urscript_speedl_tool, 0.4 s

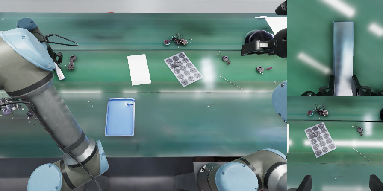R 371 439 380, -2 87 49, 100 0 3, 88. L -508 854 612, 0 100 0, 84 0 54, 28. Camera 872, 1 89 45, 100 -1 0

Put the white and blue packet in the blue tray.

speedl(in_tool([0.000, 0.000, 0.000, 0.00, 0.00, 0.00]), a=5) # right
rq_move(0) # right
speedl(in_tool([-0.054, 0.017, -0.085, 0.00, 0.00, 0.00]), a=5) # left
rq_move(203) # left
